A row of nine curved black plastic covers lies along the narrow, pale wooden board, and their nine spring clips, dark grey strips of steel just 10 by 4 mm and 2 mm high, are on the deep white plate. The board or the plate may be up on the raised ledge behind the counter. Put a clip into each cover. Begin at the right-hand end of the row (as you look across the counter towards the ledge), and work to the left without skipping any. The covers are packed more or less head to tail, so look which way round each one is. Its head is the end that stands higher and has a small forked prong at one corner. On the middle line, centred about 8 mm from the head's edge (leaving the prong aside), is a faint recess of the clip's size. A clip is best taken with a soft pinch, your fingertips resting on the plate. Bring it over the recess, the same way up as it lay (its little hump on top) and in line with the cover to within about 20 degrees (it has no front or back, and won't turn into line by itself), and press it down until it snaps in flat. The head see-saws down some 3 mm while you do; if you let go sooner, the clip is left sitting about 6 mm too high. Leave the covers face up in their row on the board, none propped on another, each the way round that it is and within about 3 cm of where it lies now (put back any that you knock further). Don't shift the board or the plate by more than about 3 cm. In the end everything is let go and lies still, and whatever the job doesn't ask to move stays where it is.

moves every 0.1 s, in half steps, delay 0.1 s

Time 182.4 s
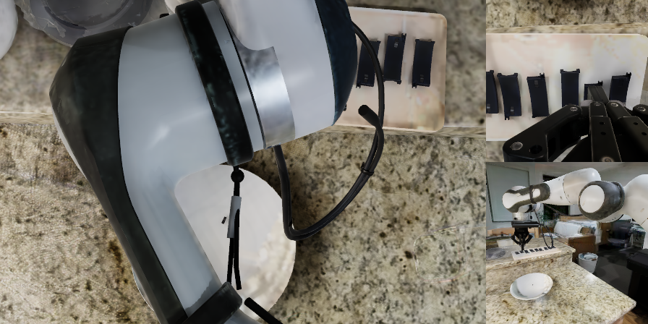C583 R496661296499600502400499506002e536595181

R495492513
R498482516
R500476514
R504480509
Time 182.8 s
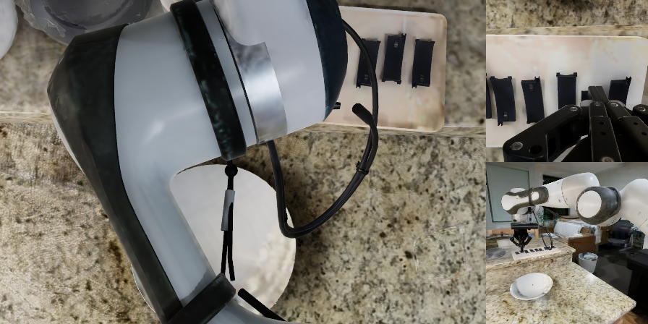C583 R495663296499600501400499506002e535598182

R503488505
R504498502
R504502499
R503504498
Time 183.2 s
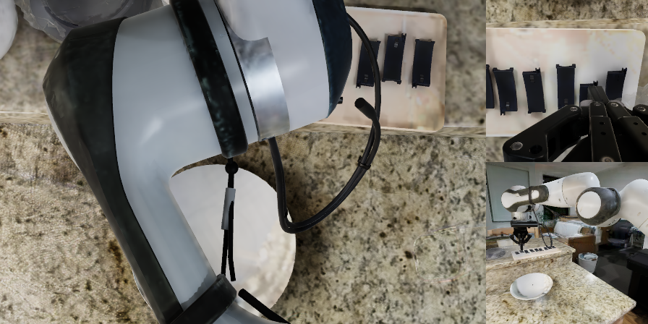C583 R495661297499600502400499506002e535599182

R503502498
hold
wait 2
R503502505503496498498
R506502513506492498498
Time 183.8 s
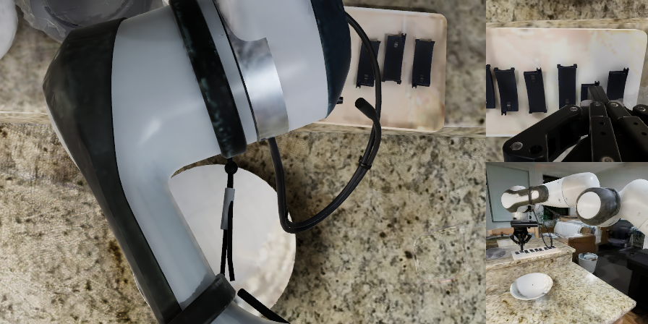C583 R495661297499600502400499506002e535599182

R506506513506494498498
R503508512506496498498
R501508509
R501506509
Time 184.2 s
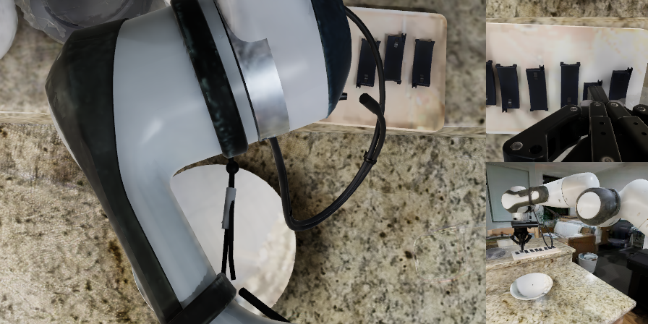C583 R496662298500600503400500503002e535599182

R500502507
R500500507
R500498507
R500498507
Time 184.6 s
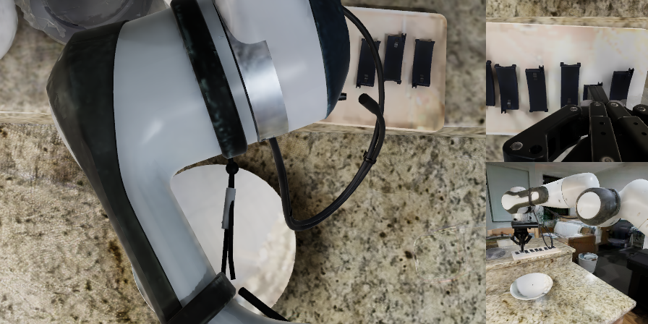C583 R496662298500600503400500503002e535599182

R501498504
hold
R501496497
R501496497
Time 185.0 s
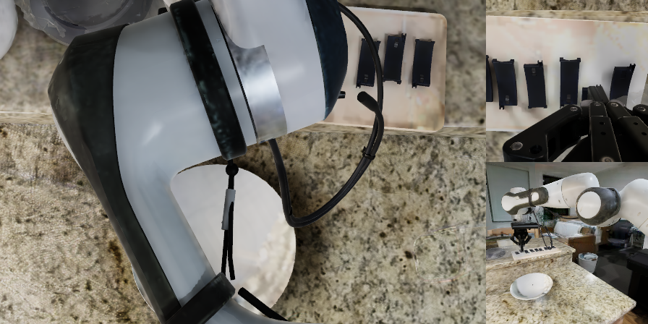C583 R496663299500600505400500503002e535598182

R501496497
hold
hold
hold
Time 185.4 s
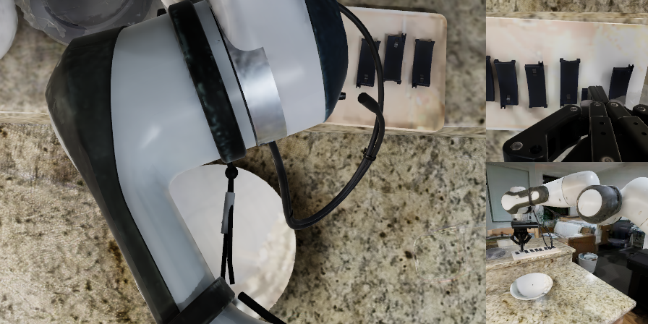C583 R496662299501600505400501502002e535597182

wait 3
R500506500
R499512498
R498514497
R499514496
R499510496
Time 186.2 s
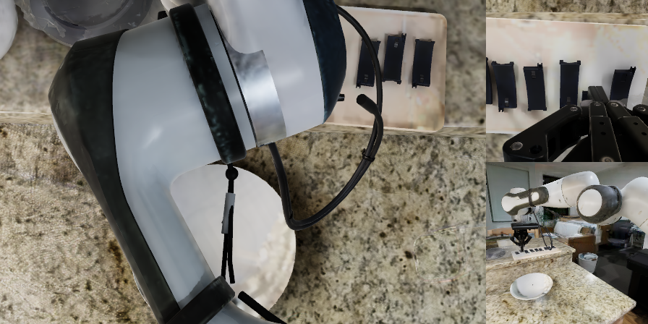C583 R495664299501600505400501502002e535597182

R501508497
R501506497
R501508497
R501508497
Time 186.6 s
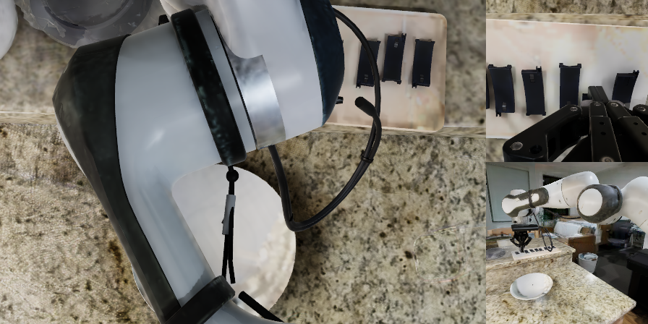C583 R495665299501600505400501502002e535597182

R501508497
R501510494
R501514494
R500500500
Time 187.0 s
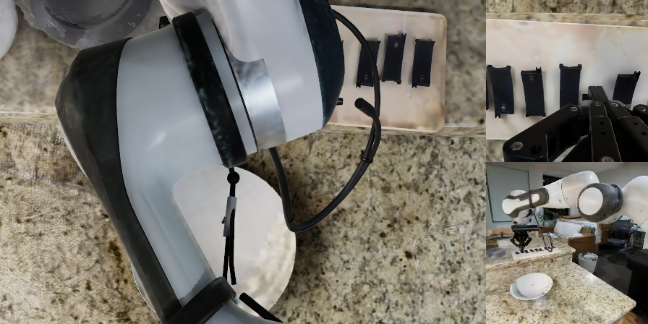C583 R496666299501600505400500502002e536596181

R500500500500500500498
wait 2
R499506496
R498510494496502501498
R499510488e502498499
R498512482
R497512478494502502498
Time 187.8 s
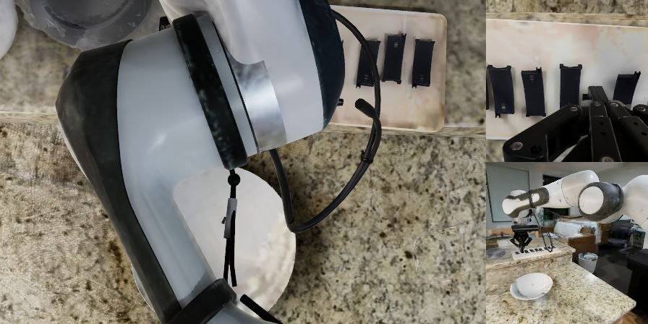C583 R496666298501600506400500502002e536595181

R496512473491502501498
R495512472491502501498
R495512467491502501498
R494512466491502501498
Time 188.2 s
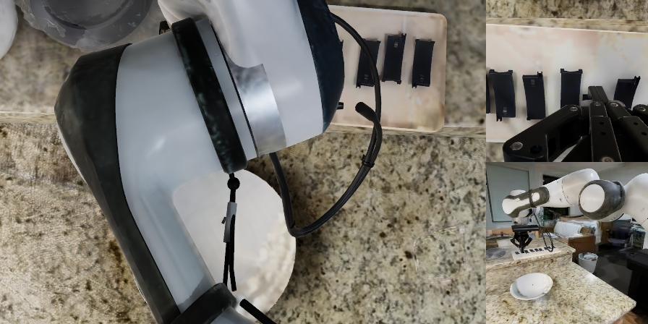C583 R496666297501600505400501502002e536594181

R494512463489502502498
R493510464491502504498
R492510467491502504498
R491508470491504504498
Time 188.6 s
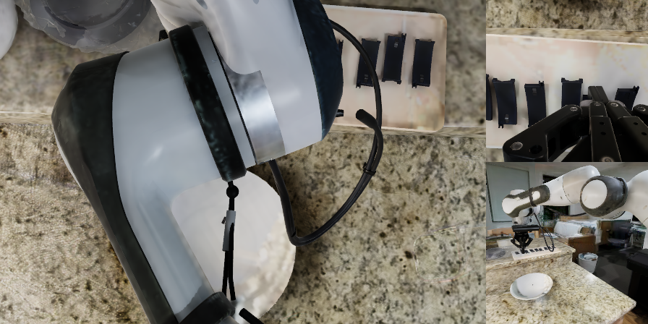C583 R496666294502600503400502501002e536592179

R491508472493504504498
R492506477493504504498
R491504480493504504498
R490502485494504506498
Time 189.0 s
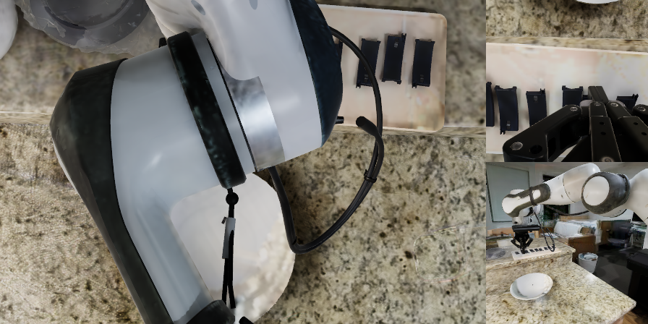C583 R496666292502600502400502501002e536590179

R489500488494504506498
R489500488494504506498
R489500488494504506498
R489500488496504505498
R489500488496504505498
R491500487496502505498
R493500490
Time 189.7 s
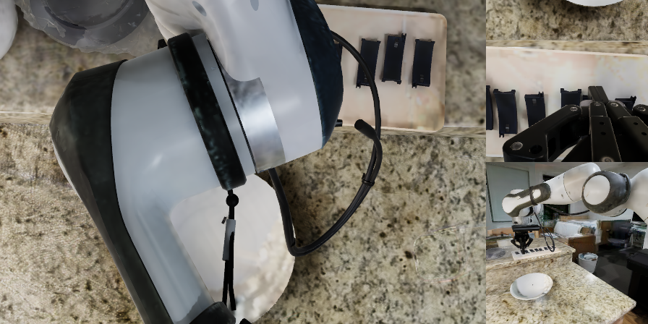C583 R496666292502600501400502501002e537590179

R497500492
hold
hold
hold
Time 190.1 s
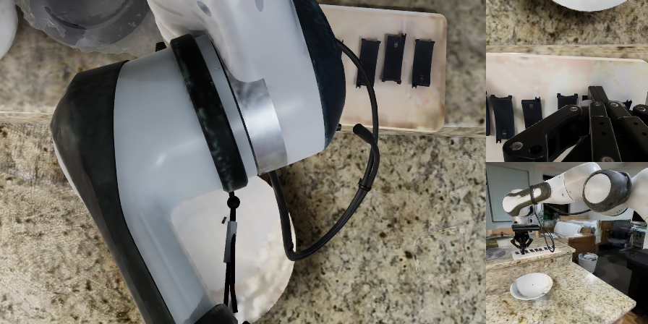C583 R495666291500600500400500502002e537589178

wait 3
R500492500
R498486497
R499482491
R498480487
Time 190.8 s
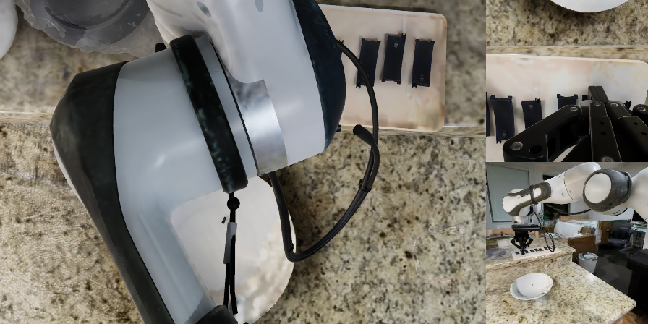C583 R495666290500600500400500502002e537589178

R498484479
R498488475
R499496477
R498502479
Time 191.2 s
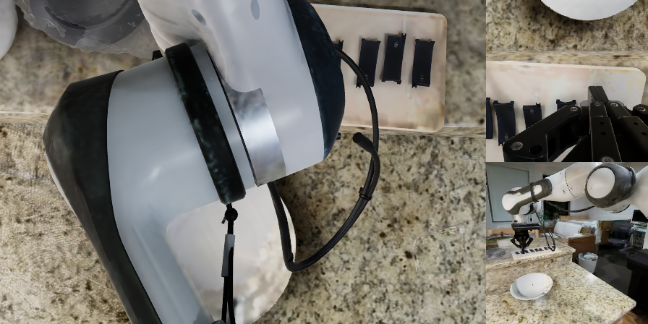C583 R494664288500600499400500502002e537586177

R499506491
R499508498
R499504506
R498500508
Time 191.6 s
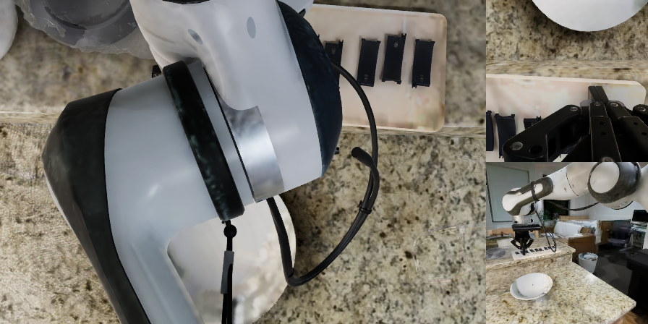C583 R494665284501600498400501501002e538583175

R498496511
R496494512
R496494512
R497496509
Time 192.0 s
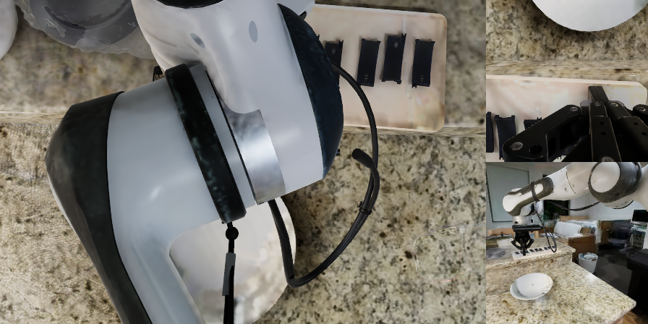C583 R494665285500600498400501502002e538583174

R497498507
hold
hold
R500506500
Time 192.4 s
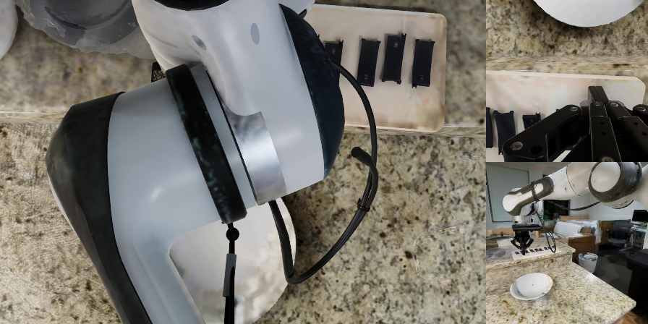C583 R494665286500600500400500502002e538582174

R501512502
R501514502
R501516502
R499516503
R499516503
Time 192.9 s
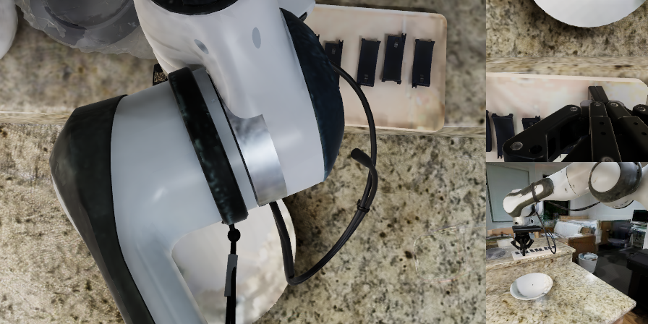C583 R494666285500600500400500502002e538582174

R498516504
R498520504
R498520504
R500500500
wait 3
R500500500500500500514
R500500500499500498514
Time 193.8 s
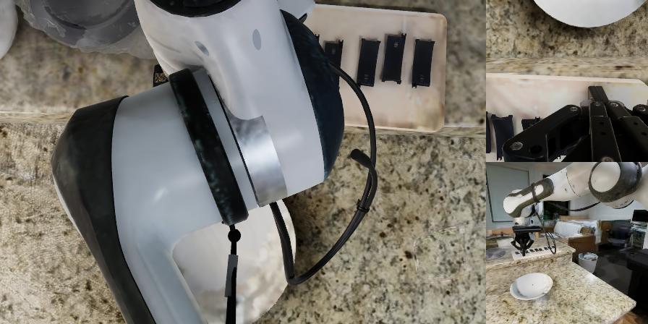C583 R494667285500600500400500502003e538582174

R500500500499500498512
hold
hold
hold
